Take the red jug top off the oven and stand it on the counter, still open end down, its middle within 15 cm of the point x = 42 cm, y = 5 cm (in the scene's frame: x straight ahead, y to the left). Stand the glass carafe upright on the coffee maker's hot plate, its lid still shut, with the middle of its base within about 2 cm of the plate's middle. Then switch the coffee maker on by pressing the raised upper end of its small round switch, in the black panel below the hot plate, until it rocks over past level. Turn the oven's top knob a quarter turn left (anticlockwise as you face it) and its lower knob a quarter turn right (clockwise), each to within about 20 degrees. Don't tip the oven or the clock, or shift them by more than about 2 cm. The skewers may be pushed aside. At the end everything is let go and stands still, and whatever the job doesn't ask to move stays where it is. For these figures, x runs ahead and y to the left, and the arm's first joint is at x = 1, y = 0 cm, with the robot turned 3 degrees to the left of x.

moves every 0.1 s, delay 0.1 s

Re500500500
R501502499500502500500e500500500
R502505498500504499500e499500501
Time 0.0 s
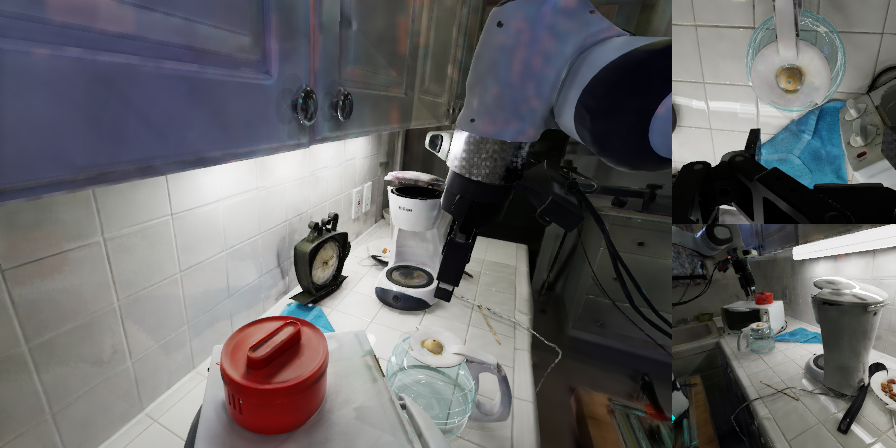C520 R543563357495598518458515411084e665492325

R504509497501508499500e499500501
R506513495501511499500e499500502
R508516494502514498500e499500502
R509518494503516498500e499500502
R511520494504518498500e498500503
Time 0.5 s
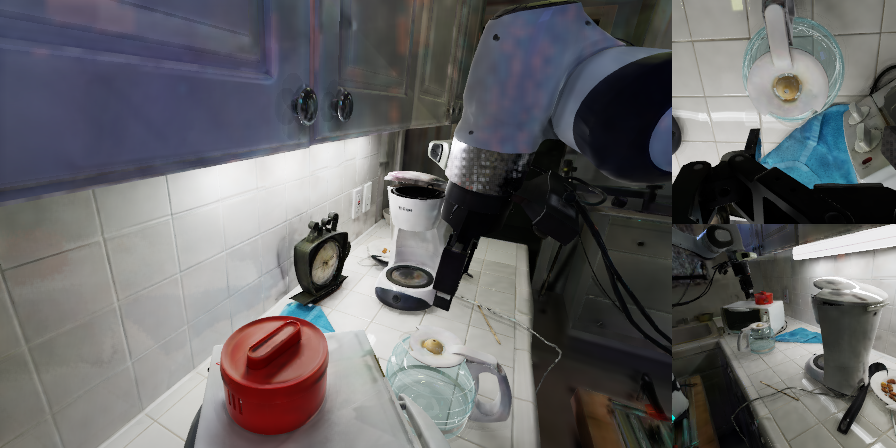C520 R544567355498598518449515415084e664492325

R513522493505520498500e498500503
R515524493506522498500e498500503
R516525493507524498500e497500503
R518525493508525498500e497500504
R519526493508526499500e496500504
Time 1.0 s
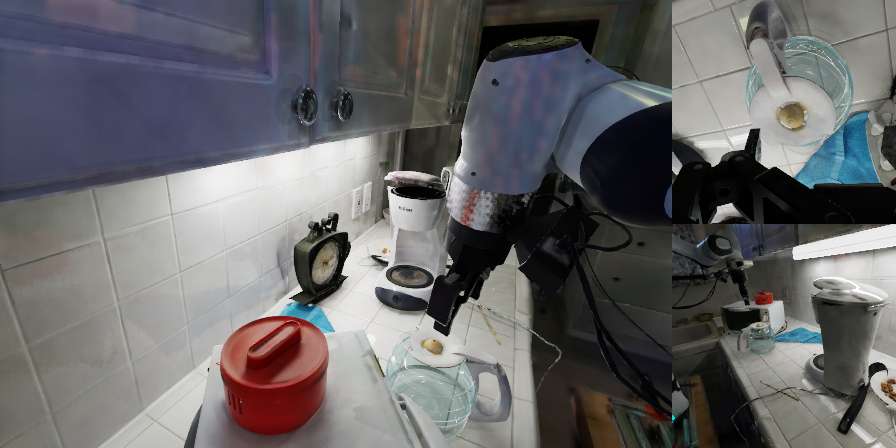C520 R547575352504597523429519432084e663492326

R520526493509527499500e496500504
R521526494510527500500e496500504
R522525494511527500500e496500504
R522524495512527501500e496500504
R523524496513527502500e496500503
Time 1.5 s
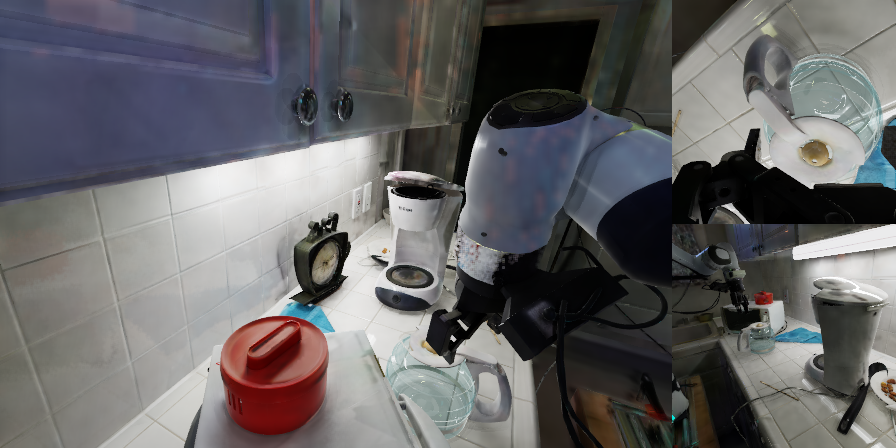C520 R552585349512595530413524457084e662492327

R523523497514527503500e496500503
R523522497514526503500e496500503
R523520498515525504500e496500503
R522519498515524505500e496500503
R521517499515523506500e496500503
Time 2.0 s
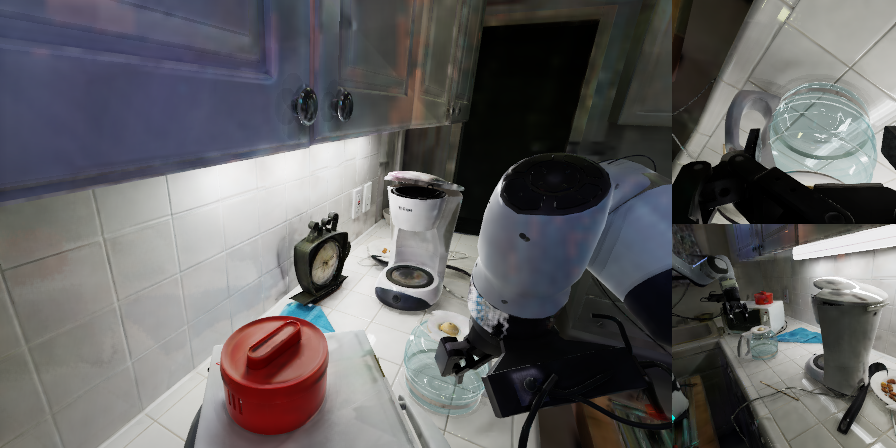C520 R560595347519590540403523495084e659492328

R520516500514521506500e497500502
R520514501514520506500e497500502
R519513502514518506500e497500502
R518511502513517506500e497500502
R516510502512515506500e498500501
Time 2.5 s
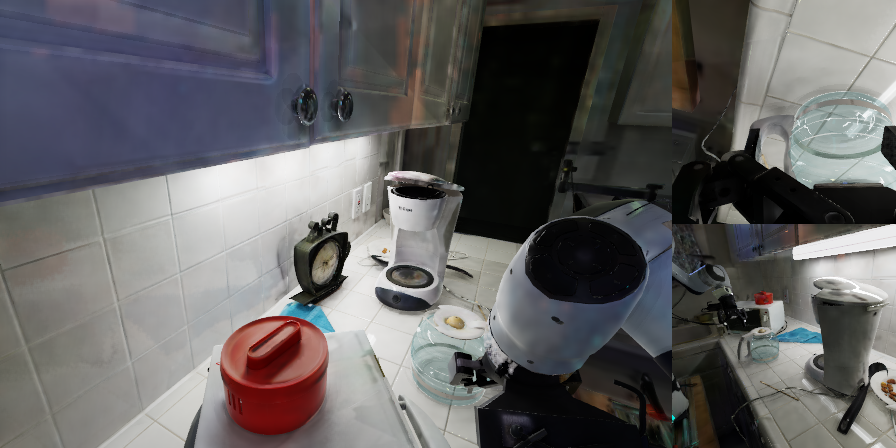C520 R565601346523585548403514520084e658492328

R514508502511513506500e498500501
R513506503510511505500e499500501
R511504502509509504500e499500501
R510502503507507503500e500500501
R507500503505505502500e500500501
